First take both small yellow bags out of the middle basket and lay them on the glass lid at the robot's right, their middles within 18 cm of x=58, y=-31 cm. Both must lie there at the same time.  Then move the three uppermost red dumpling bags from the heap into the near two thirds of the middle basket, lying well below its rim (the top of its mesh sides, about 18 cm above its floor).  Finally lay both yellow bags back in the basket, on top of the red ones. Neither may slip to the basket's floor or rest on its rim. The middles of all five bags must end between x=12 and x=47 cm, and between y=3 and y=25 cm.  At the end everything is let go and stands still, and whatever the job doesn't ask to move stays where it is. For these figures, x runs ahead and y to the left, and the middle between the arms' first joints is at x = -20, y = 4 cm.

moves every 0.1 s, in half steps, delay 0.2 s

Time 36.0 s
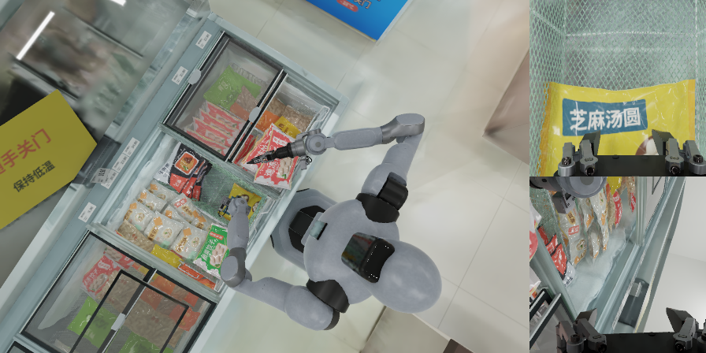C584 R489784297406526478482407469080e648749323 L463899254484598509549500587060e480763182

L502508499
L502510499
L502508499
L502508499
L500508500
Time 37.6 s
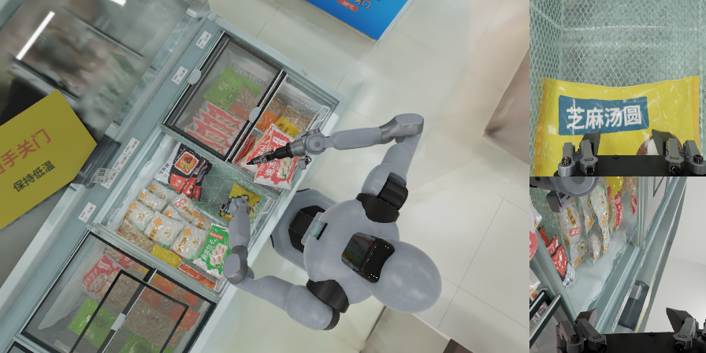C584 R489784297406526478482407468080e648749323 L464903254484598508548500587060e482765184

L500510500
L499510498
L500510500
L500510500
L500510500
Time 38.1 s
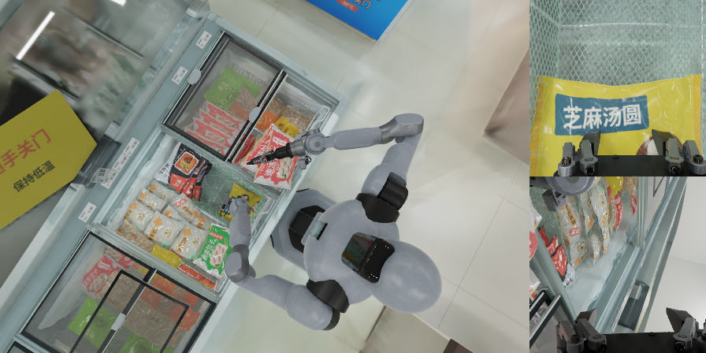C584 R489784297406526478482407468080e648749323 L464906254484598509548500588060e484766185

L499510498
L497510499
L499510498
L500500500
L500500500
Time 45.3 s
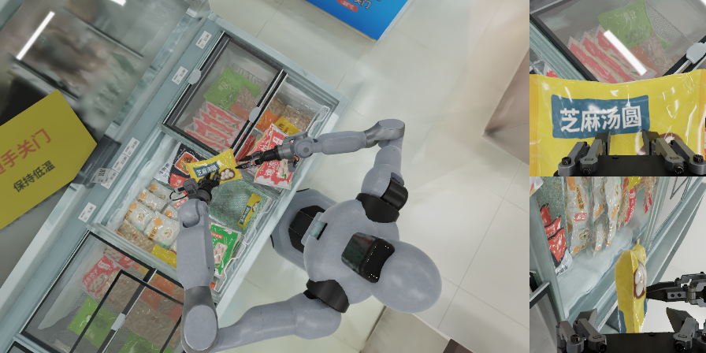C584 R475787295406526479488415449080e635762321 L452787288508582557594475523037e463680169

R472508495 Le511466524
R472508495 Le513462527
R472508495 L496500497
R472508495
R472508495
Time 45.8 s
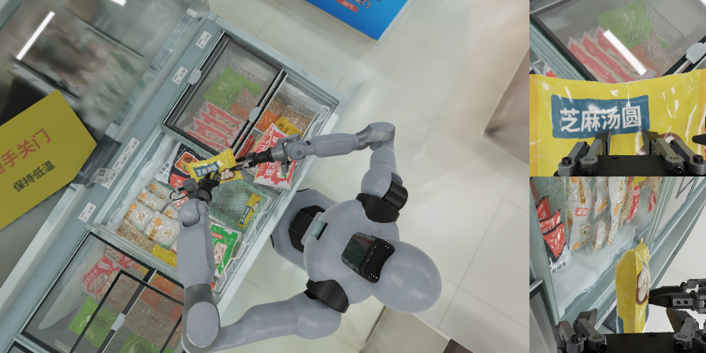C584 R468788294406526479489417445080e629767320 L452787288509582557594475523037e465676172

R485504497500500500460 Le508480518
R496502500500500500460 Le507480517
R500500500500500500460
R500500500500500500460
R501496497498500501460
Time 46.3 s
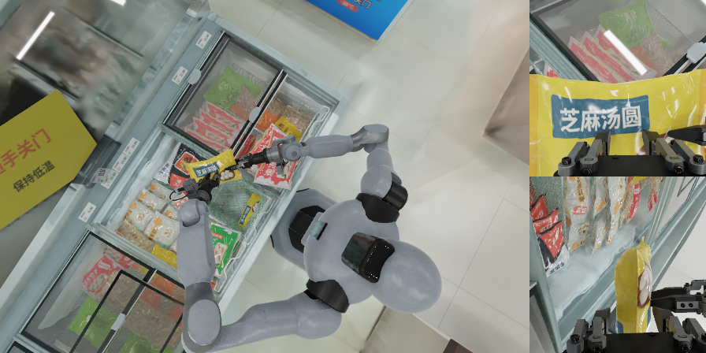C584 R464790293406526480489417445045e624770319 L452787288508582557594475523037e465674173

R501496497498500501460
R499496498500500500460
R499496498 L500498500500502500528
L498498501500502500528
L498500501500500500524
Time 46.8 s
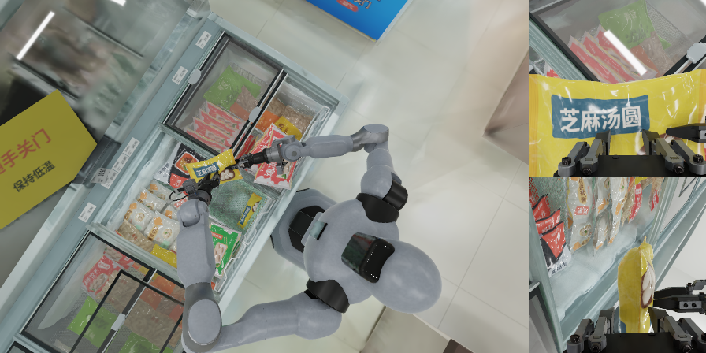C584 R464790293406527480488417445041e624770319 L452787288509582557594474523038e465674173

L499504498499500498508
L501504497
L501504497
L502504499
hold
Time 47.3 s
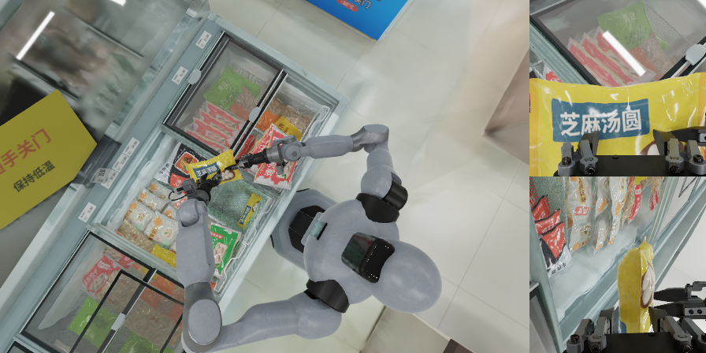C584 R464790293406527480488417445041e624770319 L452786288509582557594474522063e466674174

L500496496
L498490492
R501500502 L498482488
R500498504 L498476483e513470491
R500498504498502501490 L497472481e516466491
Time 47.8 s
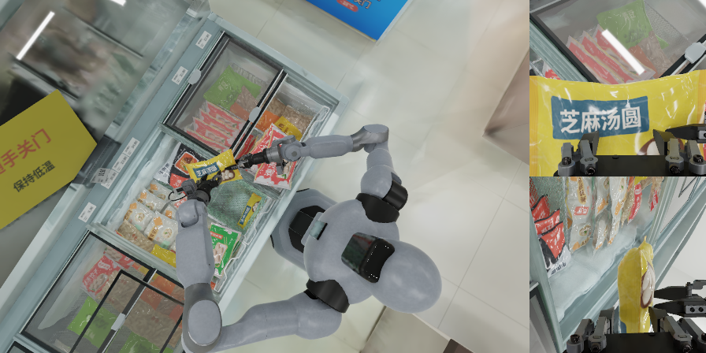C584 R464790293406527480488417445041e624770319 L452786288510582557594474522063e466673173

R501500506 L495478487
R503500514496504500490 L499486485498498501500
R505498525492508498490 L500490479496496502500
R505498534494510497490 L499488478496494502500e516470496
R506498527496508497490 L500490484e515470503
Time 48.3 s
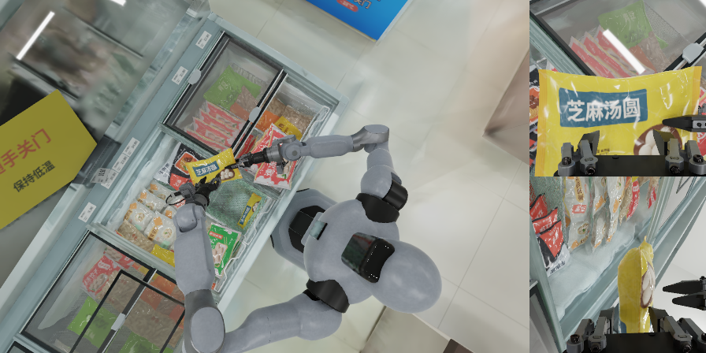C584 R464789295405526481487416448041e625770318 L451781283509582556594474523063e468668171

R506498527495508498490 L501500481495494503500
R506498528493508499490 L504510477490490503500
R507498533493510499490 L509512475490492503500
R507500533494510497490 L507510476492492502500
R507498533494508497490 L506510474492490502500e517474514
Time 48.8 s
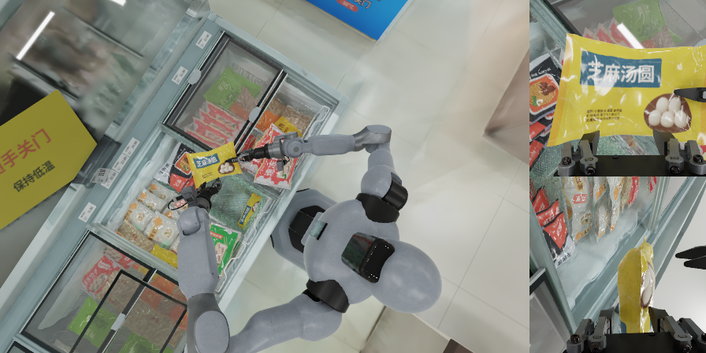C584 R465787301404526486483413454041e627770318 L451781278504585552592477531063e471662170

R506496527496506500490 L505508479492492502500e517472518
R506500528496508500490 L504510477490492503500
R506502528494510497490 L502512474490490503500
R507500533494510497490 L505514472490490503500
R506494531493508499490 L506514474490490503500
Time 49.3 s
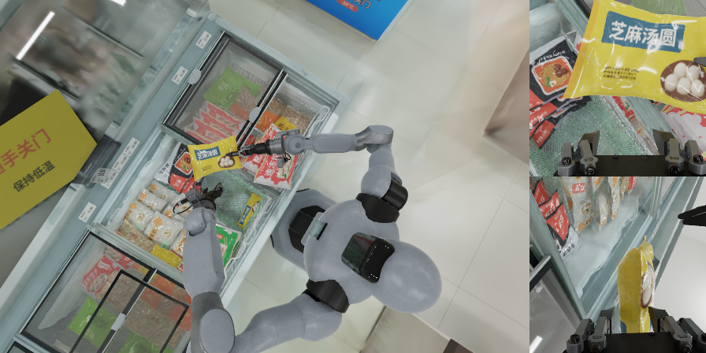C584 R466786307404526491479411460041e628770317 L452784273499588547590481539063e474658172

R507498533493510499490 L507514476490490503500e516480521
R508500535494510497490 L504514475490490503500e515480524
R507500533494510497490 L503514473489490504500
R507496533495510498490 L503514473490488503500
R506496531493510499490 L506512474490490503500
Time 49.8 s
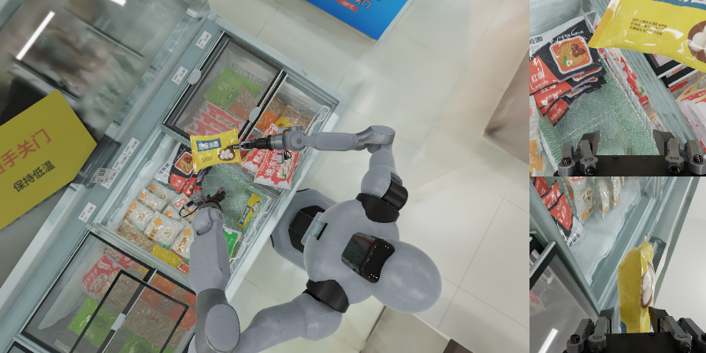C584 R467785316404528498474409469041e629770317 L454788266492592537586488550063e476655176

R507498530492508498490 L505514472490490503500
R506498531494508497490 L505514477490490503500
R507498533495510498490 L506516478492490502500
R506496536495510498490 L506516481492492502500e488514495
R507498533492510498490 L506520478491492500500e484520491
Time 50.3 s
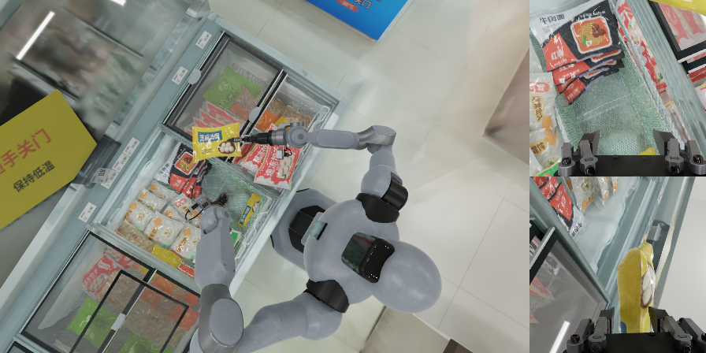C584 R468784323404529503471407477041e629770316 L455792260486595528581494559063e478653180

R507498533492510498490 L511520483493490499500
R505498534495510498490 L511522487495492498500
R505498534495508498490 L512526493495496496500
R504498532493508499490 L509528495495496496500e476536493
R505496534495510498490 L505528497495494496500e470542487
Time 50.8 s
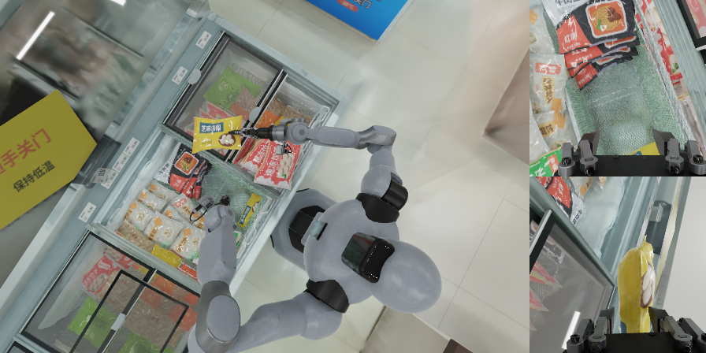C584 R470783330405531509468406486041e629770316 L456797255484597521576498565063e475657180

R505498534495510498490 L509528500497494495500
R505496534493508499490 L508526498497494495500
R505496534493510499490 L507526496495494496500e481534494
R506500536496510497490 L506526499496496497500e476540490
R506502531497506499490 L510528501499496494500
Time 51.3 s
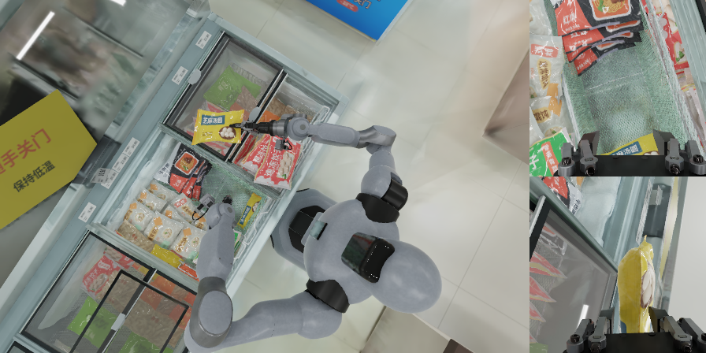C584 R471782338407533514466406494041e629770316 L458804254487598516573499569063e471664181

R507504533497506499490 L509528500497494495500
R508506535497506499490 L506528499497494495500
R508508535499506498490 L506528499497496495500e481542490
R506506536499506498490 L506526499497496495500e477550483
R506506536497506499490 L509528500497494495500
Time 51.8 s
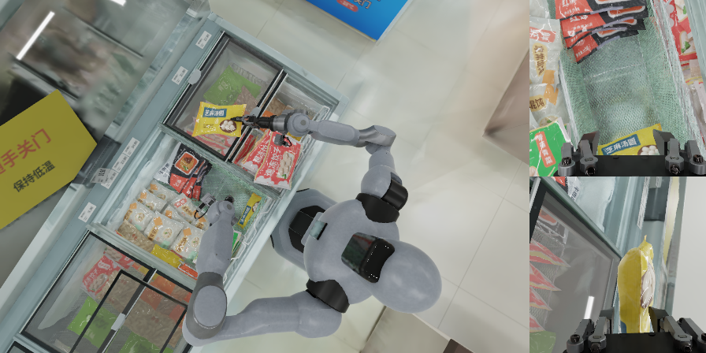C584 R472782345408534518465406500041e628771316 L460811253491599512570498572063e467672182

R509504536498508501490 L508526502498496496500
R508506535500506500490 L506528499498496496500e486540496
R507508533499506498490 L508528498497494495500e484546488
R507510533499506498490 L508528498497494495500
R508506535498506501490 L507526501497496495500
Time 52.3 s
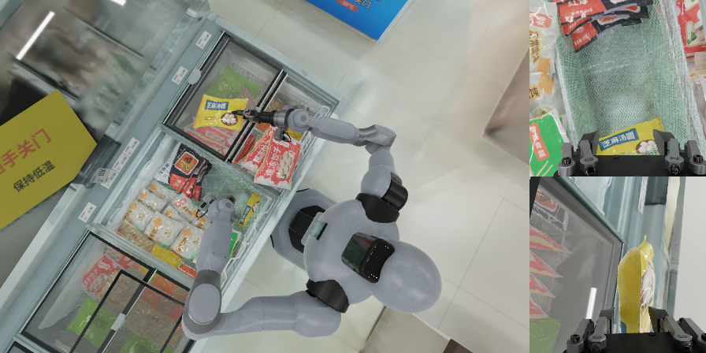C584 R473784352409535522465406503041e628771316 L462818252494599509567497574063e463681180

R508506535498506501490 L506528499497494495500e491542496
R507508533499506498490 L506528499497494495500e488548491
R506508531499506498490 L509530500497494495500
R507506533497506499490 L507528501497496495500
R508506535497506499490 L506528499497496495500e493542495
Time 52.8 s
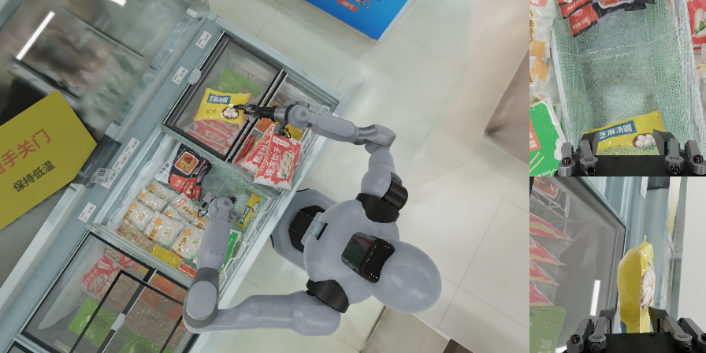C584 R474785359410536526465407506041e628771317 L464826251498600506563497577063e461691179

R508506535500506500490 L506526499497494495500e493548488
R507506533500506500490 L508528498497494495500
R507508533497506499490 L507528501498494496500
R508506535497506499490 L506528499498496496500
R508506535499506498490 L508528498497496495500e498548492
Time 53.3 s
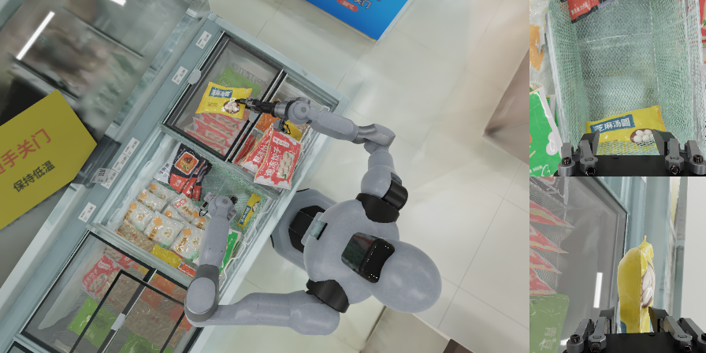C584 R476787367412536530465407510041e627771317 L466833251502600503560496580063e459700179

R507506533500506500490 L508528498495494496500e498554488
R507506533498506501490 L509528500497494495500
R508506535497506499490 L509526500497494495500
R508506535499506498490 L506528499497494495500
R508506535500506500490 L507528501497496495500e502548492
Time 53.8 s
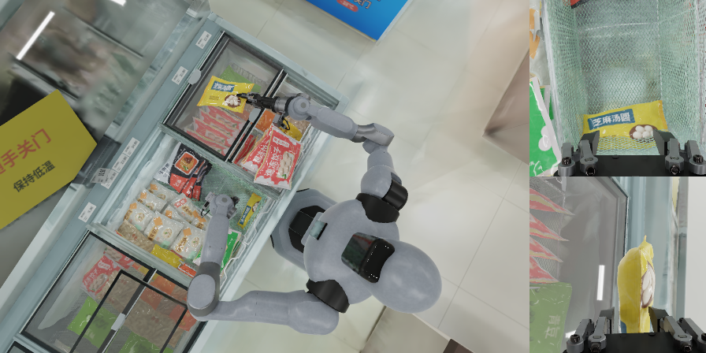C584 R477788374413537533465407513041e626771317 L468840250506600500557497582063e459709179

R508506535498506501490 L506528499497496495500e502554487
R508506535497506499490 L509530500497494495500
R507504533499506498490 L505528497497494495500
R507506533499506498490 L506528499497494495500e505540497
R508506535498506501490 L506528499497494495500e508546493
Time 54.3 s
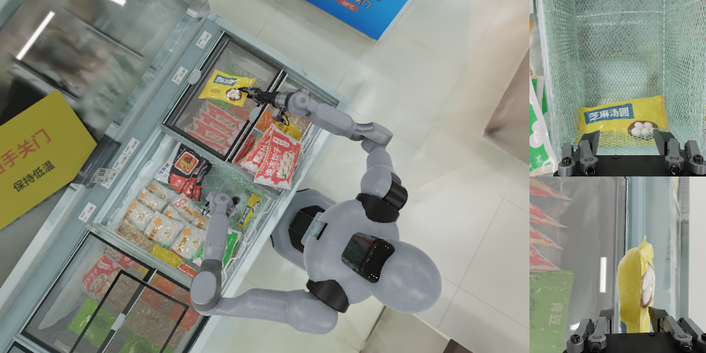C584 R479790381415538537466408517041e624771318 L470847249510599497553497585063e460718179

R508508535498506501490 L508528498498494496500
R508508532499506498490 L505528497
R507506530 L506528499499498498500
R507506533500504500490 L508528498498498496500e511542494
R508508535498506501490 L505530497498498496500e511546492
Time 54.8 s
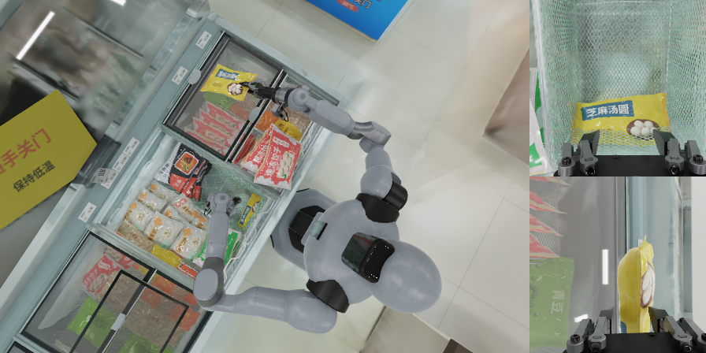C584 R480792388417539540466408520041e622771319 L472854248513599495550497586063e461726179

R508508532497506499490 L510530497498496496500
R507506530497506499490 L505528497499496498500
R507506533 L507526501499496498500
R506514528500504500490 L505528497e511536496
R508520523 L506530499e512538493
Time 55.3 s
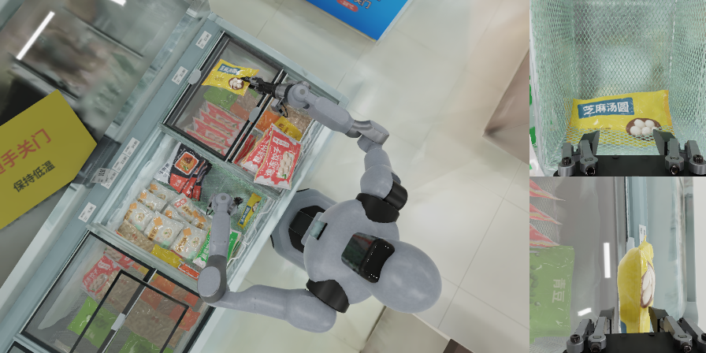C584 R481793395419540542467409523041e620771319 L474861247516599494549497587063e463734180

R508524518 L510530497
R508526518 L505528497
R505524518499502498490 L506528499
R505526513 L507530496
R504526511 L508530493
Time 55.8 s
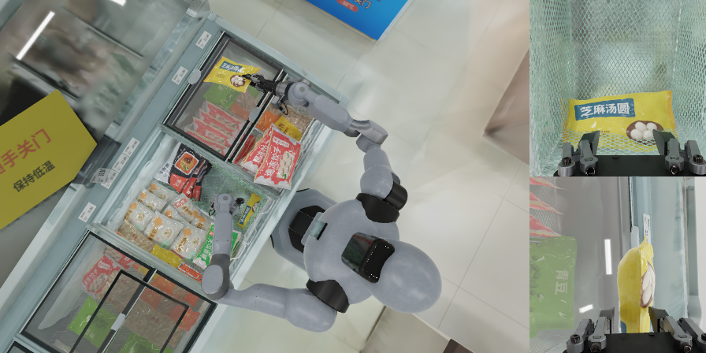C584 R482798400419540544468409524041e619771319 L475868247516598494548497588063e466741180

R505528509 L506530494e513528499
R505528509 L507530496e513528499
R503526510 L510528497
R504522507 L506522499
R505512504502500499538 L504522498
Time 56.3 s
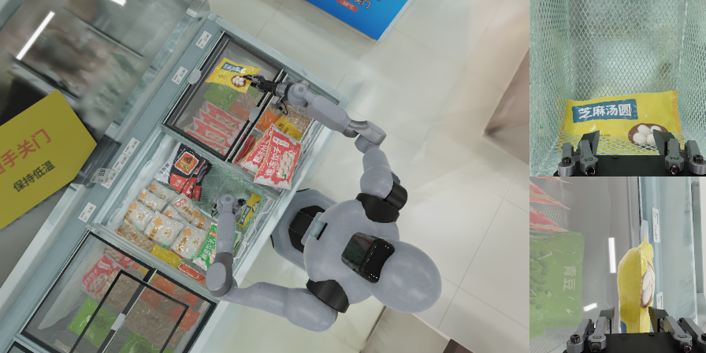C584 R483804402420540544467409525041e618772319 L477876246516598494548498588063e468746180

R504506503502500499538 L505526497
R504506500502500499534 L507530496
R506508499501500497515 L506532494
R508510498 L506530494
R509510500 L506530494
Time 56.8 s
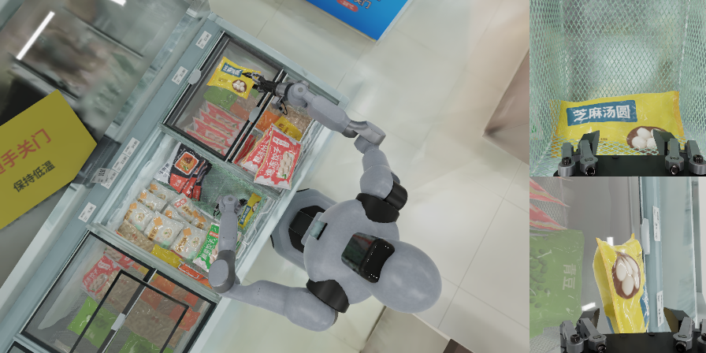C584 R483805403419539544468408524076e618772319 L479882246516598494548497588063e470749182

R518508495 L506528494
R526506490 L506528494
R532506487 L506526494
R532506487 L506526494
R530506488 L504526495
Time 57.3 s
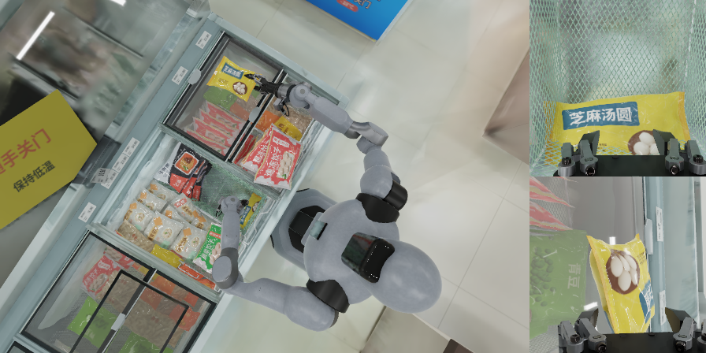C584 R486805401420540544468408524078e621772318 L480889245516598494548497588063e473753184

R530506488 L504522495
R531504485 L503518496
R531504485 L503516496e503500514
R531504485 L503516496e503500514
R532504487 L498514496
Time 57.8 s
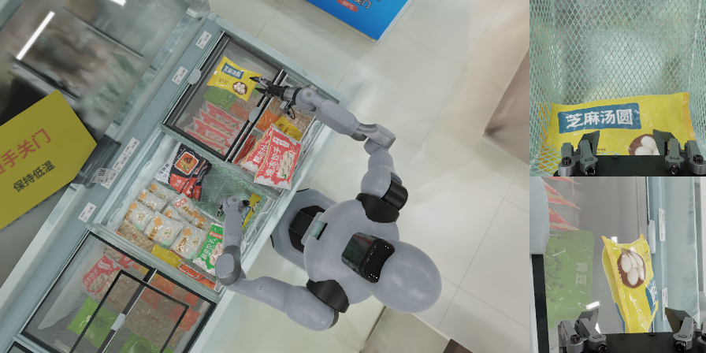C584 R492805398420540544468408524078e628771315 L482894244517598494547497588063e475756186

R532506487 L495514498
R529504486 L501516497
R522504490 L503512496
R518500492499500498492 L503508496
R518496492499500498492 L501508497
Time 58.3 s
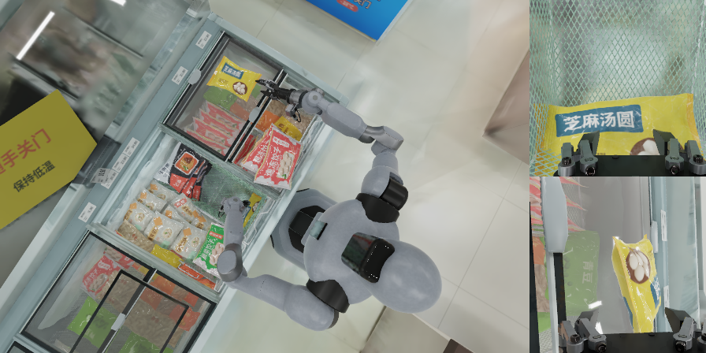C584 R499805394420540544468408524078e635770313 L482898244516598494548497588063e476757188

R518494492499500498494 L502510499
R517496493 L502508499
R515498494 L503508496
R515498494 L501506497
R515498494 L501506497
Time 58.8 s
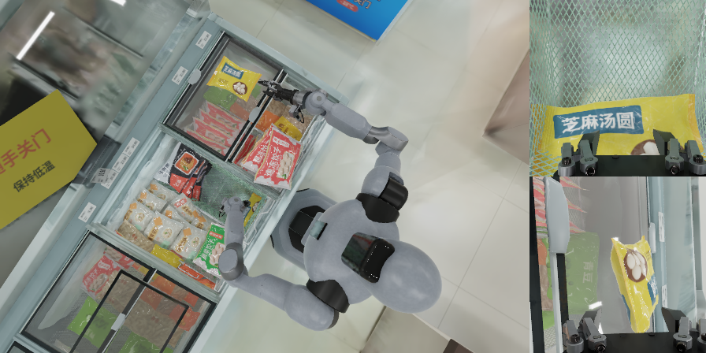C584 R502803392420540544468408524070e639769312 L482899244516598494548497588063e477758189

R513500495 L502506499
R511502496 L501506497e501496511
R511502496 L502504499e499496510
R511500496 L496502500
R511500496 L494502501
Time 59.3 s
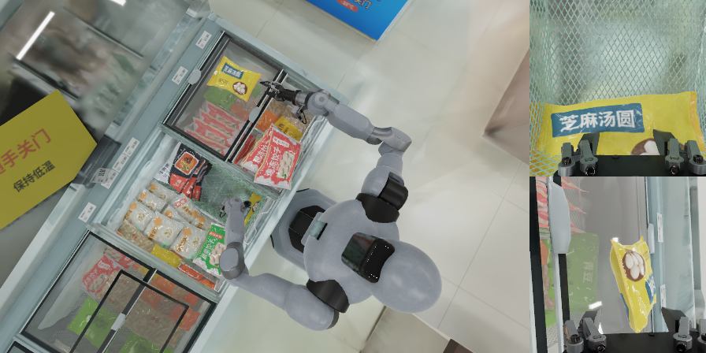C584 R504801391420540544468408524070e641767311 L483901243517598494547497588063e478759189

R511500496 L496502502
R509504500 L497506499
R506506499 L500508500
R504506500 L501508497
R504506500 L502508499
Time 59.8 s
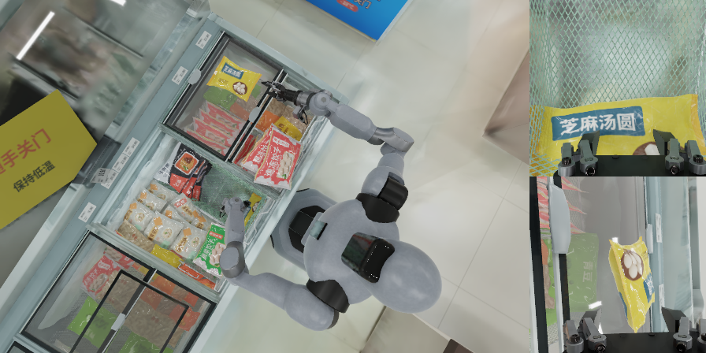C584 R506800390420540544468408524070e643767311 L483902243516598494548497588063e478759190

R505506502 L502508499
R505506502 L501506497
R503506501 L501506497
R503504501 L501506497
L502504499
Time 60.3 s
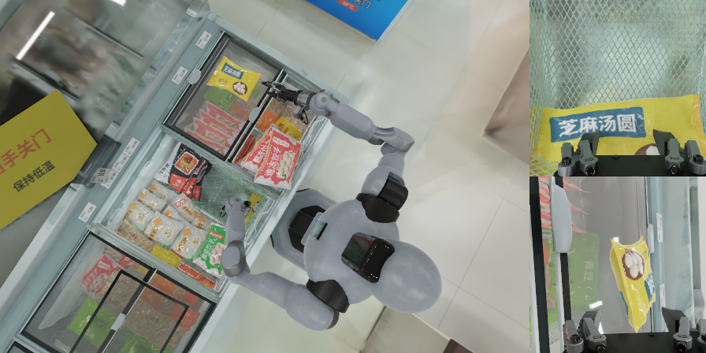C584 R506800390420540544468409524070e643766311 L483903243516598494547497588063e479760191

hold
hold
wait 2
L502504499
L502508499
L502510499
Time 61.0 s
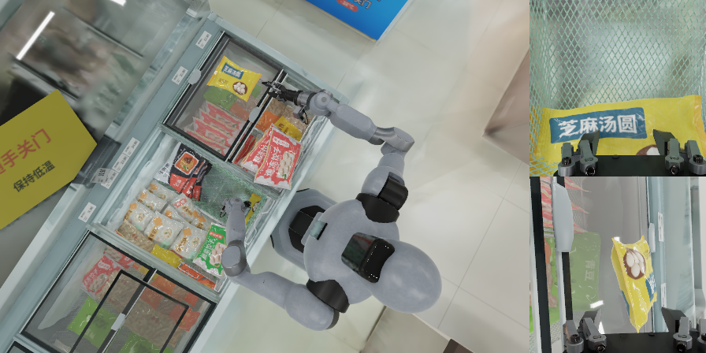C584 R506800390420540544467409524070e643766311 L483904243516598494548498588063e479760191

L500510500497500499500
L500510500
L499510503
L499512498
L499510498
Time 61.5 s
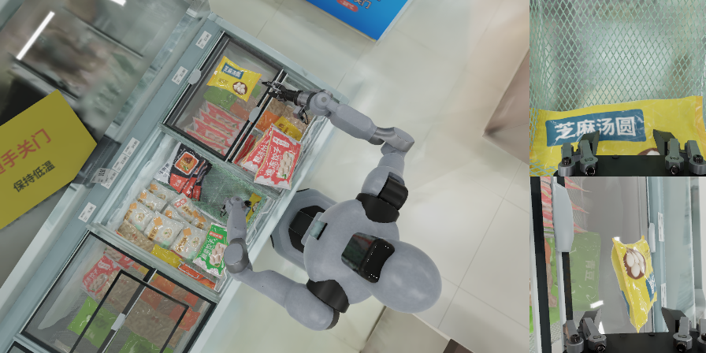C584 R506800390420540544467409524070e643766311 L483906243517598493548498588063e482762194

L499510498
L500510500
L500510500
L499510498
L499510498
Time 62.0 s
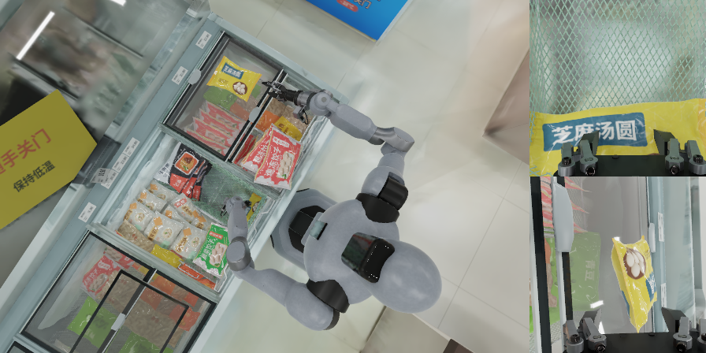C584 R506800390420540544467409524070e643766311 L483909244517598493548498588063e484764195

L499510498
L499510498
L499510498
L501510497
L503512496
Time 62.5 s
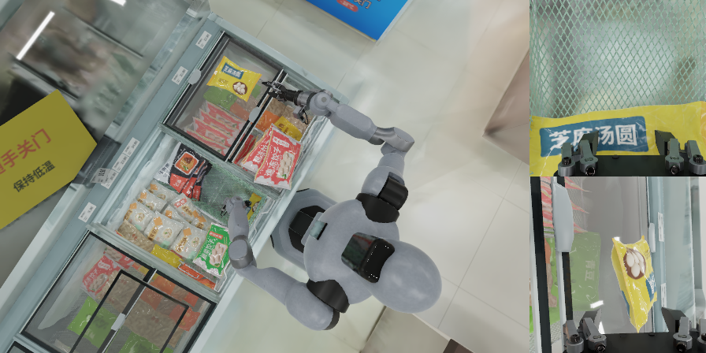C584 R506800390420540544467409524070e643766311 L483911244517598493548498588063e486765197

L500500500
L500500500
hold
hold
L500500500500500500460
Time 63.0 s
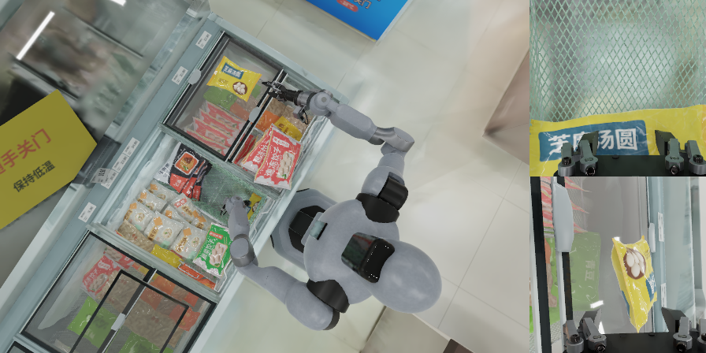C584 R506800390420540544467409524070e643766311 L482912244517598493548498588063e487766198

L502500499500500500460
L502500499500500500460
L504500503502500499464
L504500503502500499464
L504500503500500500464
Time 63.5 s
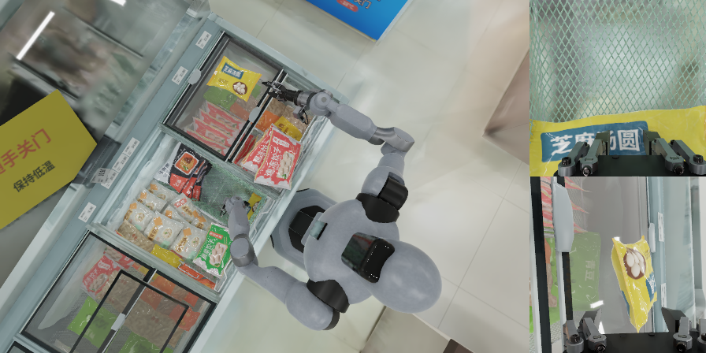C584 R506800390420540544467409524070e643766311 L482912244516598493548499588037e487766198

hold
hold
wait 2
L486482512
L469464522
L457434526
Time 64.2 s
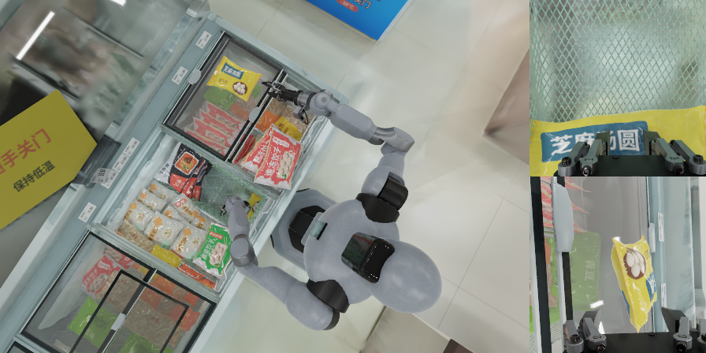C584 R506800390420540544467409524070e643766311 L482912244516598493548499588037e486765198

L448416526
L453398519
L460386515
L464378518
L465376519
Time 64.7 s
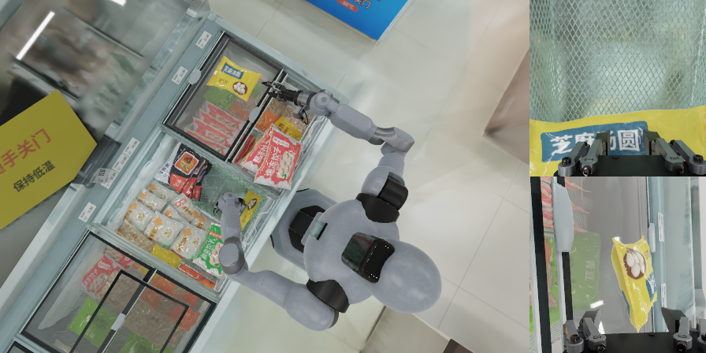C584 R506800390420540544467409524070e643766311 L475894248517598492547499588037e477755194

L464376518
L461378517505502504490e467442452
L458378519508504510490e470446446
L459378520510506515490
L458378523513508520490
